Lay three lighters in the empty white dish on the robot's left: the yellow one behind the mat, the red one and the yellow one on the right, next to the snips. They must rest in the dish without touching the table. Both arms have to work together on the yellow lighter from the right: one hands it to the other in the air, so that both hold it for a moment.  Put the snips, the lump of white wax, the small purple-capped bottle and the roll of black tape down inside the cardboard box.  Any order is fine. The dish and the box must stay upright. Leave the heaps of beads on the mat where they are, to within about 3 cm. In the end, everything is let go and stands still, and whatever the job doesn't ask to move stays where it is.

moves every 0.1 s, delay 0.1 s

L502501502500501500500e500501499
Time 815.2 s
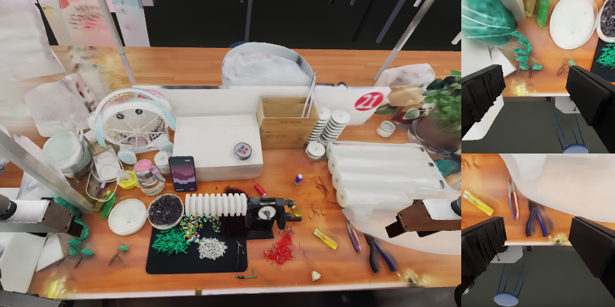C557 R619655289499600500600501502072e627636249 L398651289501600505600499499072e394636248

L507504507502504498500e501502497
L515509511504509496500e503505493
L523513515506513495500e504507489
L530515518507515493500e505508487
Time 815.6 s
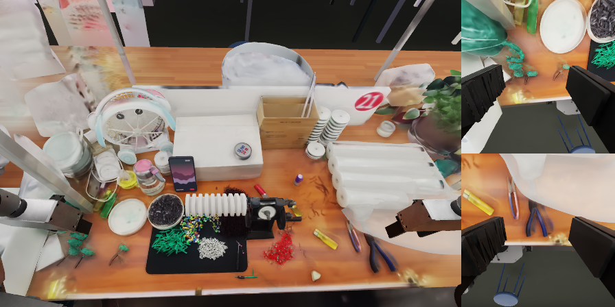C557 R619655289499600500600501502072e627636249 L405655294507599510599495485072e395637246

L535517520508517492500e506509485
L540518521510519492500e506510482
L543518519512519492500e507511480
L545517518512519491500e508510479
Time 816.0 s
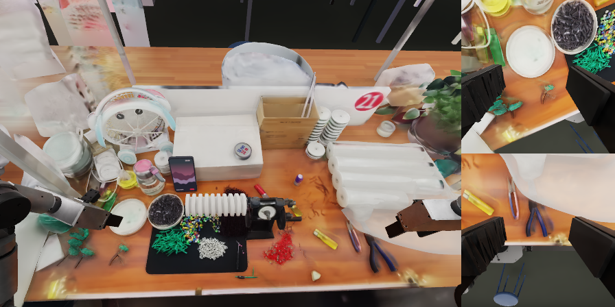C557 R619655289499600500600501502072e627636249 L420662303521596520591488459072e397641240

L546516516513518491500e508509479
L545513514514516492500e507509478
L543510512514515492500e507507480
L539507510513513492500e507507481
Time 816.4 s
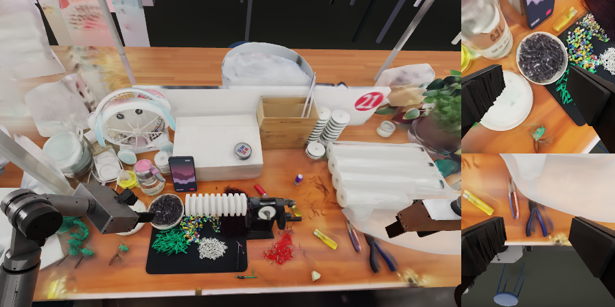C557 R619655289499600500600501502072e627636249 L441668310541586531574489433072e401645231

L534505508512511494500e507505483
L529502507512509495500e506504484
L522501505510506495500e505504486
L515500504507504497500e503502490
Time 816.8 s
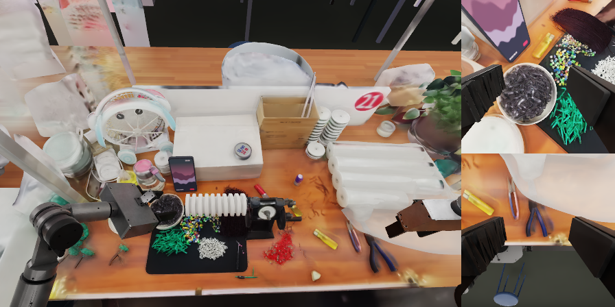C557 R619655289499600500600501502072e627636249 L456670314554575538561496421072e404647224

L508499503504502499500e501501495
L502499502e500501497
L499499501
L498498502
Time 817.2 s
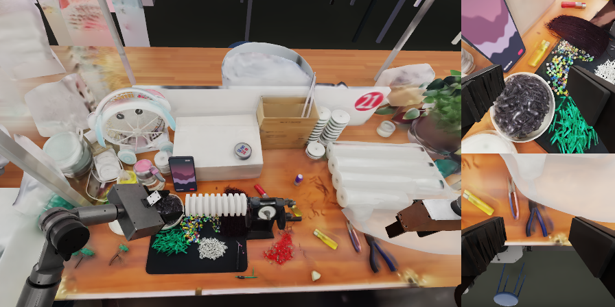C557 R619655289499600500600501502072e627636249 L459671315556573540559499419072e405648222

L498497502
L498497502
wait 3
L504501501501501498500e501501498
L514504504503503495500e504501495
L524507507505504492500e508502493
L530510509506503489500e511502490
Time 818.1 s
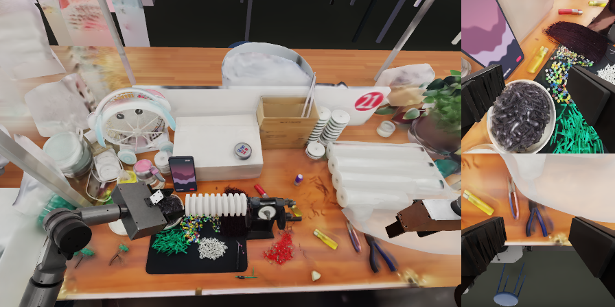C557 R619655289499600500600501502072e627636249 L464671317561567541556500417072e406648221

L531512511507502487500e512502489
L527512511507500487500e512502489
L520513510506497489500e511502489
L513512508504496493500e509501492
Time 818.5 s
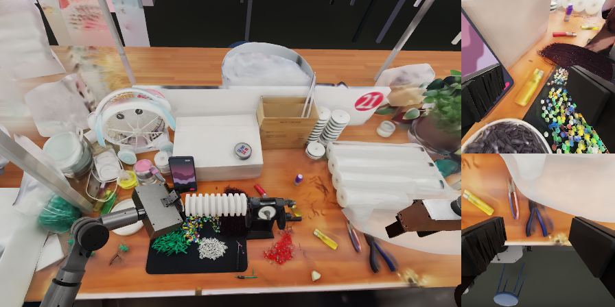C557 R619655289499600500600501502072e627636249 L476676322573549547555500416072e411649217

L507508505502498496500e506500496
L503503501e502500499
hold
hold
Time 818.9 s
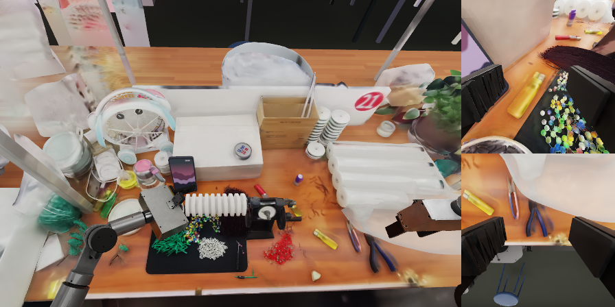C557 R619655289499600500600501502072e627636249 L479679324574544551557499418072e413649215

hold
hold
L500500500500500500462
L500500500500500500462
L499500500500500500489
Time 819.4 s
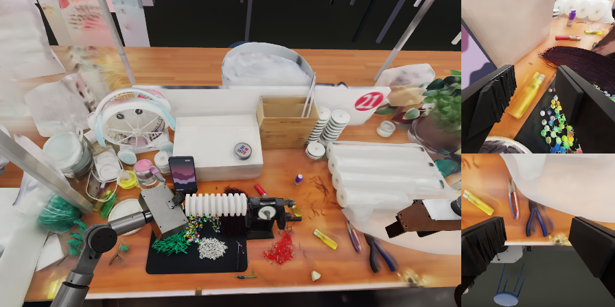C557 R619655289499600500600501502072e627636249 L479679324574544551557499418041e413649215

hold
hold
hold
hold
L505503503500500500471
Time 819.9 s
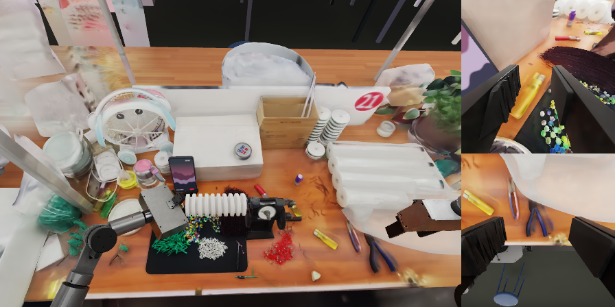C557 R619655289499600500600501502072e627636249 L479679324574544551557499418035e413649215

L509507505500500500471
L510507505e490499508
L510507506e485498510
L508509505
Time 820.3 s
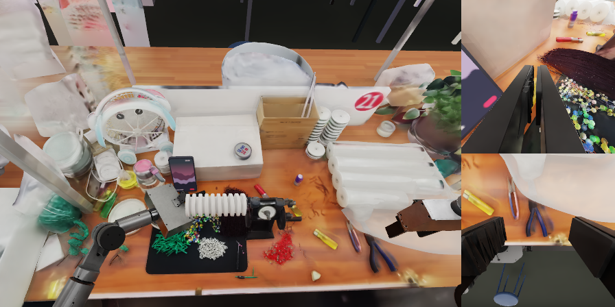C557 R619655289499600500600501502072e627636249 L482681326574543551557499418004e412649217

L509508505
L509507506
L508503506500497500500e490498507
L508500507500494500500e490499503
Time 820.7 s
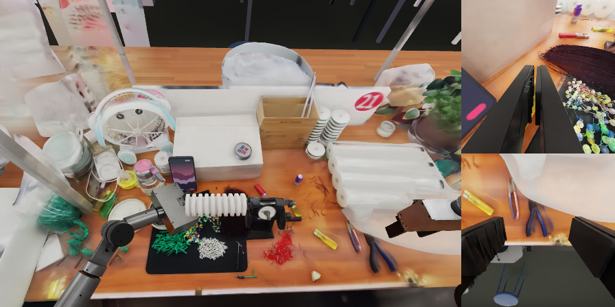C557 R619655289499600500600501502072e627636249 L486684329574543552558499419003e412648220

L507503505500495501500
L507501505500495500500
L508500506500494500500
L508500506500494500500e504499501
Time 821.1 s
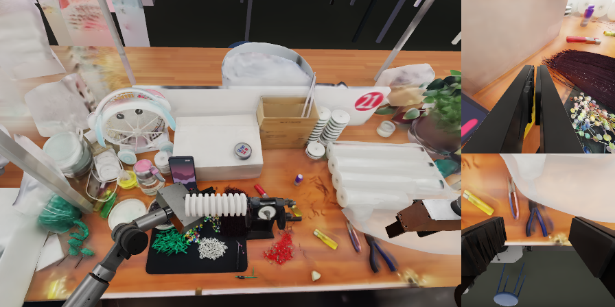C557 R619655289499600500600501502072e627636249 L489684332568544558565499424003e412648221

L505499503e491499505
hold
L500496500
L500492500
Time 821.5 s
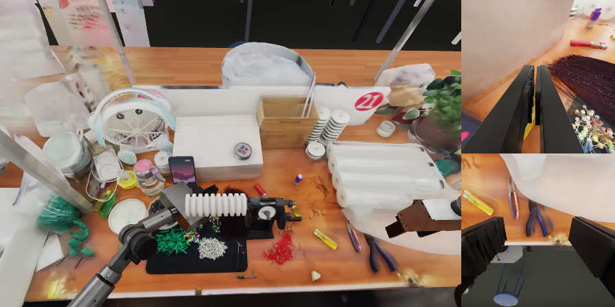C557 R619655289499600500600501502072e627636249 L490684333566544561568499427003e411648221

L496493497500501501539e479498506
L492496495500502501539e471497508
L490500495500502502512
L492499495
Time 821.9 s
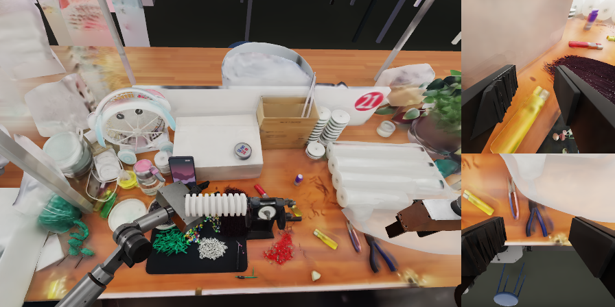C557 R619655289499600500600501502072e627636249 L488681332566545560567500426042e405647223

L493499496500501501500e481497504
L493499497e478496507
L493500496500502501500
L495499496
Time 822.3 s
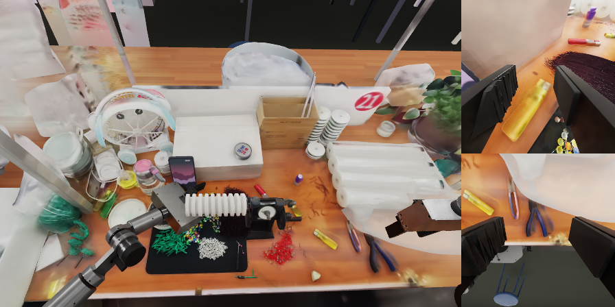C557 R619655289499600500600501502072e627636249 L485681330567546559566500425042e399646224

L495499498500501501500
L496499498
L496499498
L496500498e489497504
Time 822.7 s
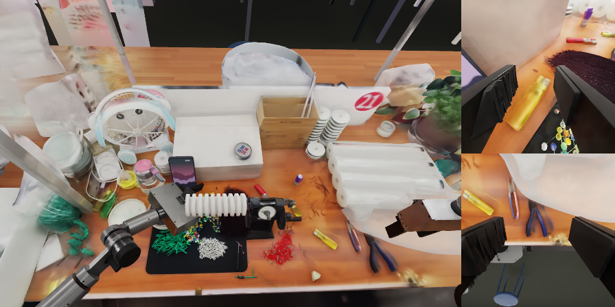C557 R619655289499600500600501502072e627636249 L483680329567546558565500424042e395645224

L497500498500501501500e488496505
L497500498
L497499499
L497500499
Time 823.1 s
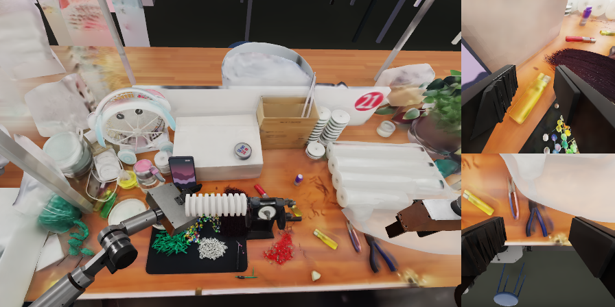C557 R619655289499600500600501502072e627636249 L482680328567547557564501424042e392644225

L498500499
L498499499500501500500
L498500498e493497503
L498500499
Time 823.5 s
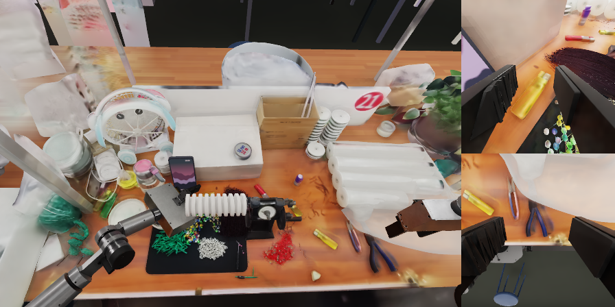C557 R619655289499600500600501502072e627636249 L481680328568547557564500423042e390644225

L498500499
L498498499
L497496498
L498498499
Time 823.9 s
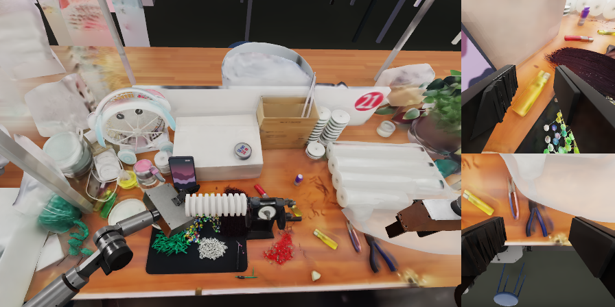C557 R619655289499600500600501502072e627636249 L480679327568547556564501423042e389644225

hold
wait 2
L504504502498501501500
L507509504495502502500
L508508505495501502500
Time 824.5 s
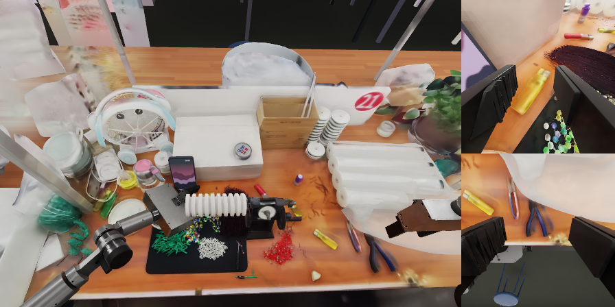C557 R619655289499600500600501502072e627636249 L481681327568549554563499422042e389643226

L508508506495501502500
L509509505495502502500
L509508506496501502500
L508508505496501502500
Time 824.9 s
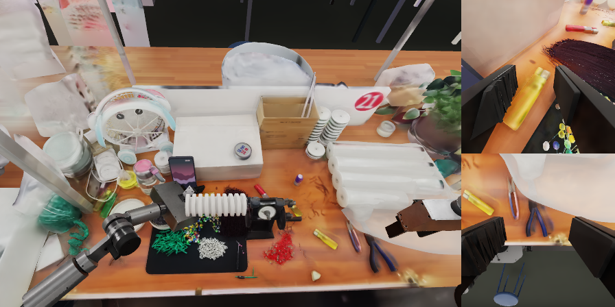C557 R619655289499600500600501502072e627636249 L484685330567555549562495421042e392642233

L504503502498501501467
L501499501500500500467
L500501500500500500489
L500501500500500500489
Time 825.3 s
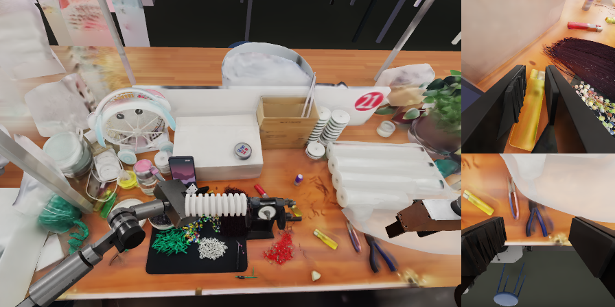C557 R619655289499600500600501502072e627636249 L486686331567557547561494421021e394641236

L500500500500500500489
hold
hold
L497496502
L493490504
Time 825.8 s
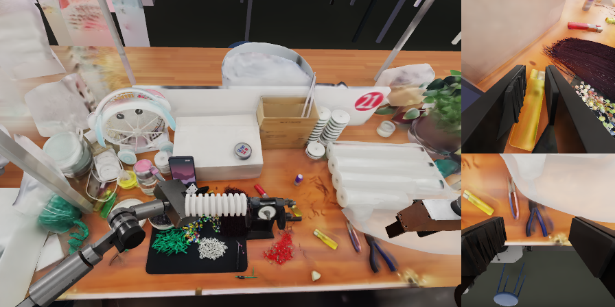C557 R619655289499600500600501502072e627636249 L486686331567557547561494421021e393641236

L493490499
L494492494
L481485486
L467476480
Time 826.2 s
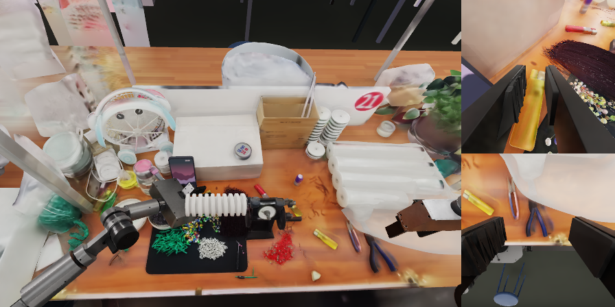C557 R619655289499600500600501502072e627636249 L482681329567557547561494421021e390640235

L470480484
L478486489
L469480491499492501490
L457474491498483502490
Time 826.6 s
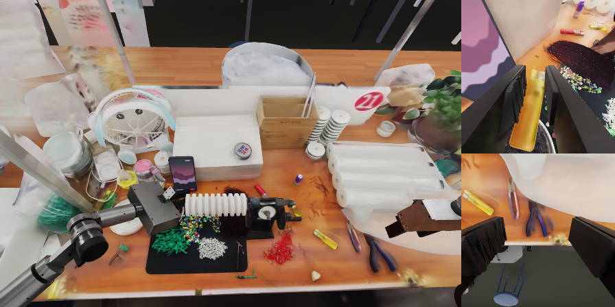C557 R619655289499600500600501502072e627636249 L469673322566558548563494422021e380639228

L476484494499490501490
L496497498
hold
hold
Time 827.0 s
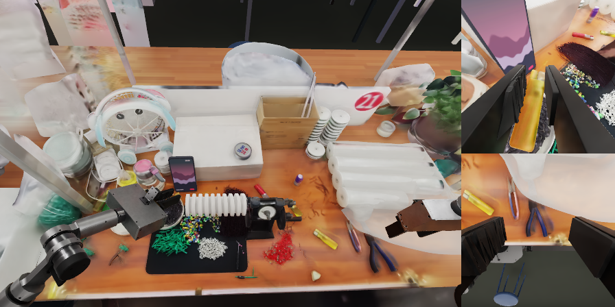C557 R619655289499600500600501502072e627636249 L461667320558560555572493431021e378641220

hold
L493501499499498501490e502502495
L473506496498493505490e508507482
L449512493497486509490e515512467
L433517487495481511490e519512459
L433517482494482510490e518509461
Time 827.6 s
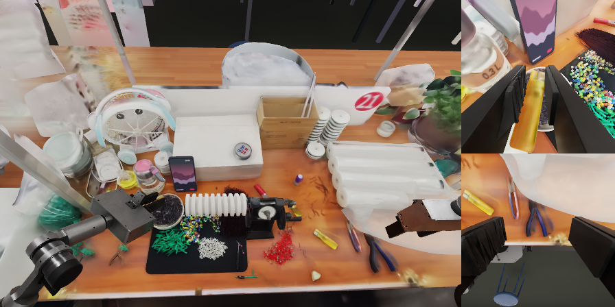C557 R619655289499600500600501502072e627636249 L444671318543568560582500442021e382644213

L453512484495487506490e513505474
L482505493498495502490e505502489
L498501499
hold
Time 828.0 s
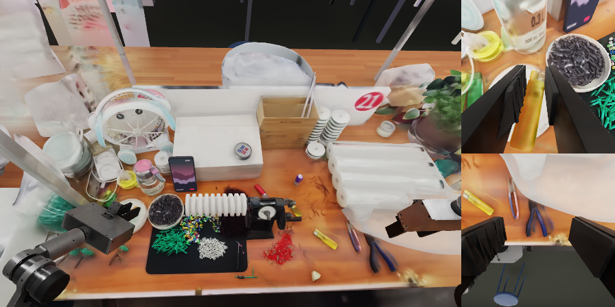C557 R619655289499600500600501502072e627636249 L429676312528574561589503455021e387646203

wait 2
L500506500
L500512500
L500514499
L500514499e489496497
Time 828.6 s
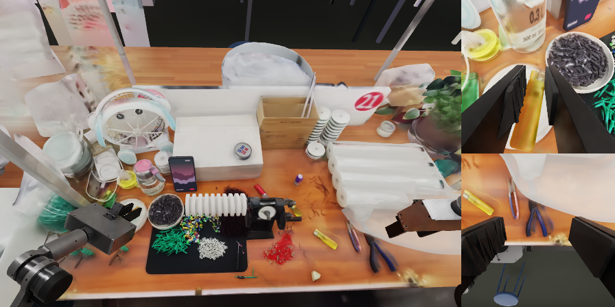C557 R619655289499600500600501502072e627636249 L429678313529573562589503455021e387646202

L499514499e486495498
L498512498
L499506499500499500514
L500502500500499500509
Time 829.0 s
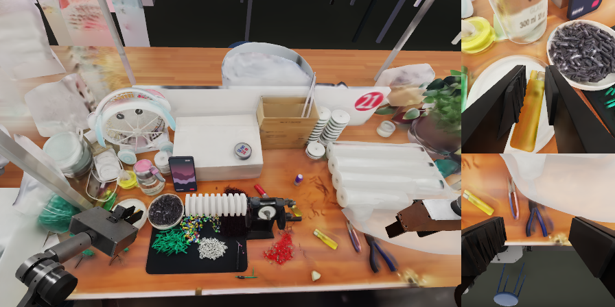C557 R619655289499600500600501502072e627636249 L429683313528573562589503455026e384645200

hold
Le496499502
Le496499502
hold
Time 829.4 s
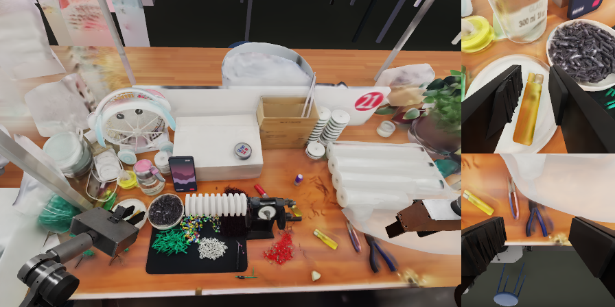C557 R619655289499600500600501502072e627636249 L429684312528573562590503456030e384645200

hold
L500490500
L500480500
L518474491497507504514
L536471481495514508514
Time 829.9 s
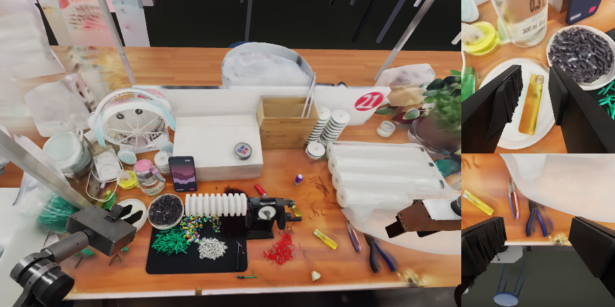C557 R619655289499600500600501502072e627636249 L430679311528575560589504454036e384644204

L543468480495515509500
L543469480495515509500
L544467482495515508500
L543468481495515508500
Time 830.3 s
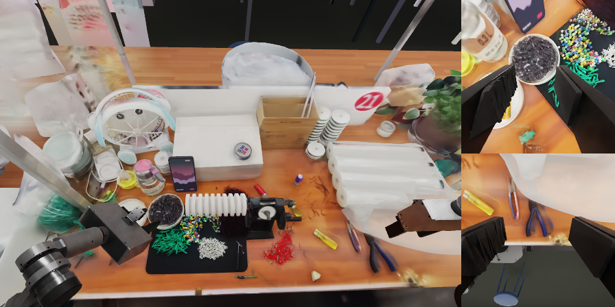C557 R619655289499600500600501502072e627636249 L447667301528585545575510435044e388643223

L533465487497517505500
L521464493497518503500
L516465495496518503500
L516465494496518502500
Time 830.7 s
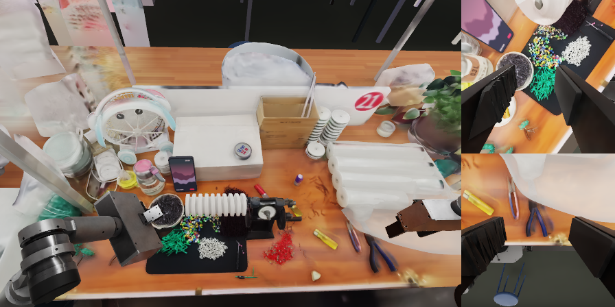C557 R619655289499600500600501502072e627636249 L459653295531590530554509416044e399638244

L516464494497517502500
L516465494497517502500
L516465494496518502500
L516465494496518503500
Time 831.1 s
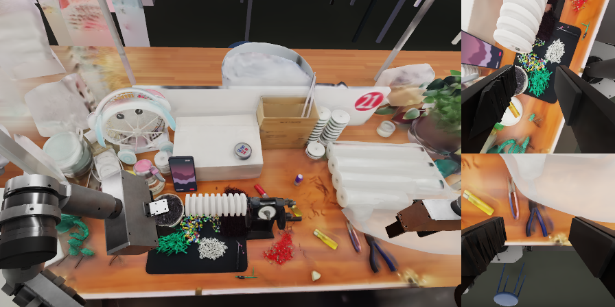C557 R619655289499600500600501502072e627636249 L465638291534593515528505404044e408627261

L516465494497518502500
L516466493496518502500
L509480497498509501500
L503494500
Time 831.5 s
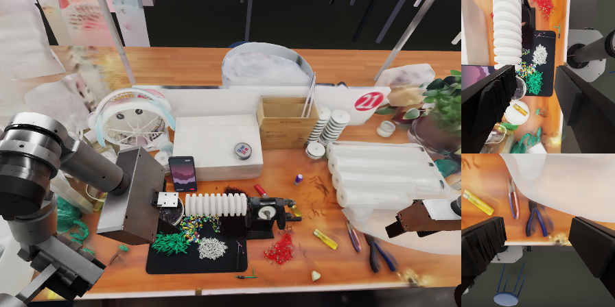C557 R619655289499600500600501502072e627636249 L472625288532595500502499400044e418615272

hold
hold
hold
R497503501501496500500e499502498
R489513504502486500500e497506491
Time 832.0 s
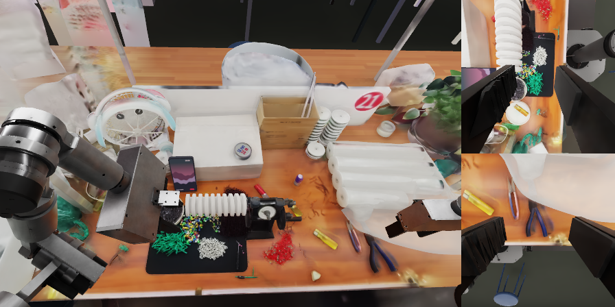C557 R618655289499600500600501503072e627637248 L472624288532595500502500400044e418614272

R477524506503475501500e495510483
R464532505504467503500e492513477
R454536502505463505500e491515472
R448535496506464506500e491514471
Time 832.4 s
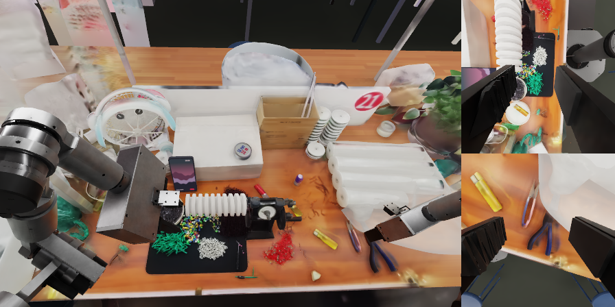C557 R606666292494600506590502544072e625641241 L472624288532595500502500400044e418614272

R448530491505468507500e492511472
R456522489503475507500e493508479
R473513492502486504500e496505487
R491505496501495501500e499502494
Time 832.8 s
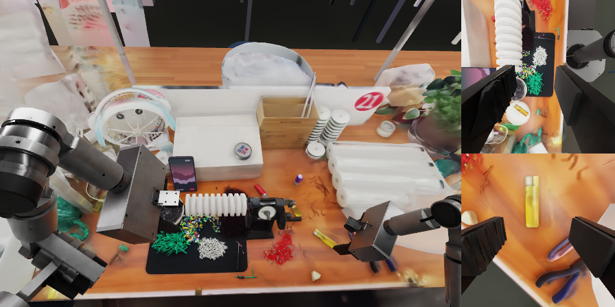C557 R586677289481598509562505578072e622645231 L472624288532595500502500400044e418614272

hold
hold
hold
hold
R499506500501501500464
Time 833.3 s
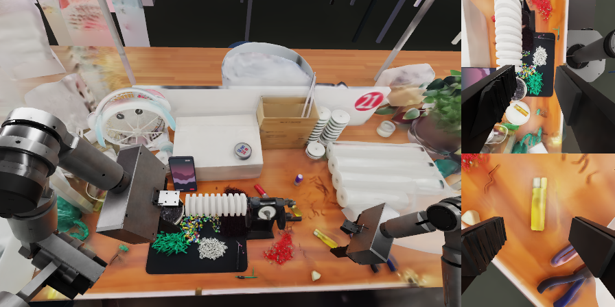C557 R585678288481598508560505580072e622646229 L472624288532595500502500400044e418614272

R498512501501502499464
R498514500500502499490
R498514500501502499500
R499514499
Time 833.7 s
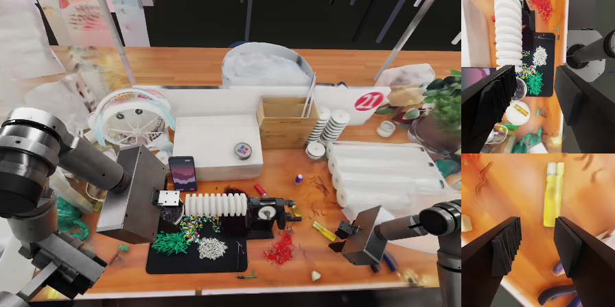C557 R584683289482598511562503578037e621646226 L472624288532595500502500400044e418614272

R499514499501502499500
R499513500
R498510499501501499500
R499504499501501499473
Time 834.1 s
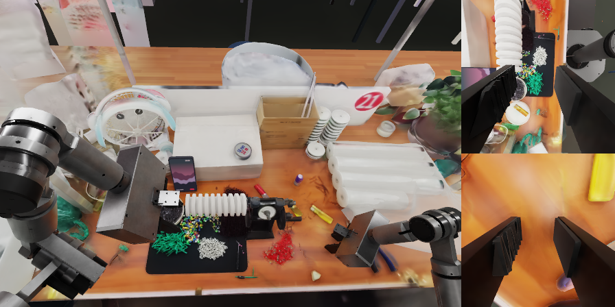C557 R583688289483598513564501577036e621647222 L472624288532595500502500400044e418614272

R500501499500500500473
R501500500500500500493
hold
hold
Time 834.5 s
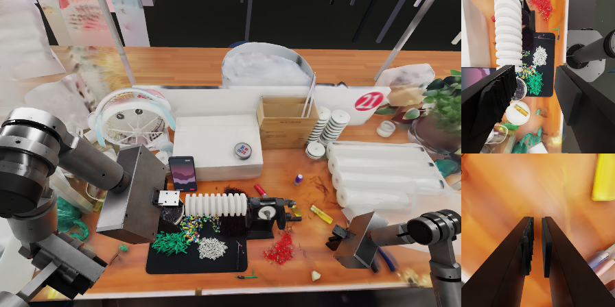C557 R583689289484598513565500576009e620647221 L472624288532595500502500400044e418614272

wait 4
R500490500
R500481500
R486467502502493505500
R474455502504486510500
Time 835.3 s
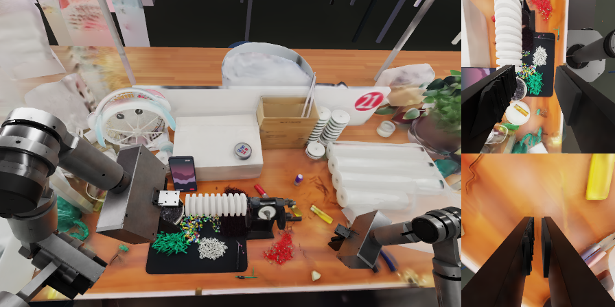C557 R582683288482598512563502578008e620647224 L472624288532595500502500400044e418614272

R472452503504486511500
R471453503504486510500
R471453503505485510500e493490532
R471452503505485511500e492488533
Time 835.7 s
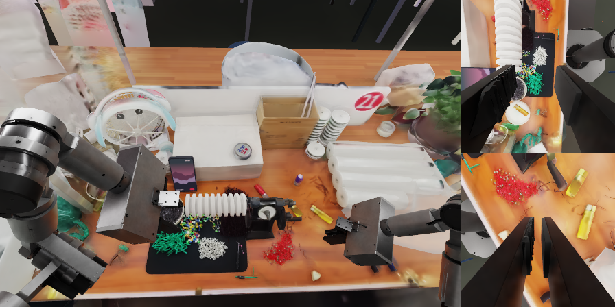C557 R569663288464593511543506590008e616644236 L472624288532595500502500400044e418614272

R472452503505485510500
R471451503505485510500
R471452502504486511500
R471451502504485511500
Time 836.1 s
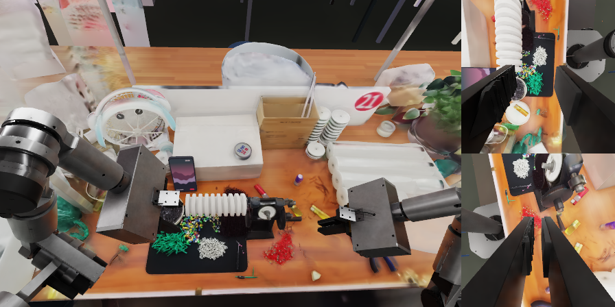C557 R557642289448585507521505598008e610638249 L472624288532595500502500400044e418614272

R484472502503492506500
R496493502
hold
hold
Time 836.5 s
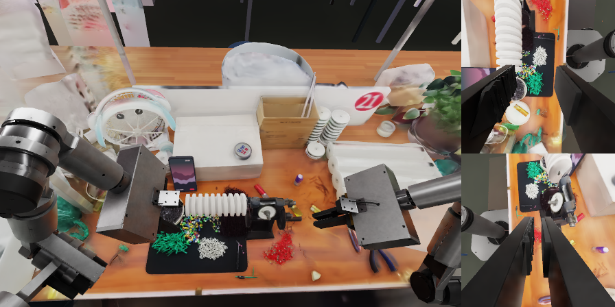C557 R551632289441580504510503599008e605634256 L472624288532595500502500400044e418614272

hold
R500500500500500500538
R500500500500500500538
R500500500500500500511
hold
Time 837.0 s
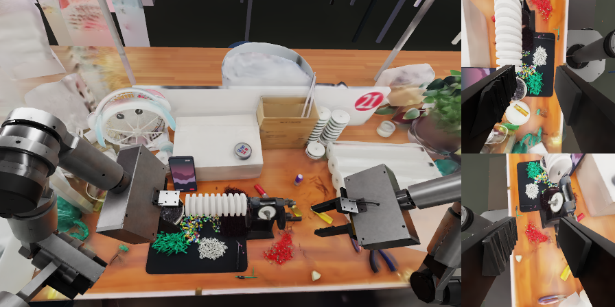C557 R551632289441580504510503599046e606634255 L472624288532595500502500400044e418614272

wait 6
R503509506498504498500e503502498
R515534521495515492500e513508489
R535564533492526485500e524514479
R557585535492531479500e531516472
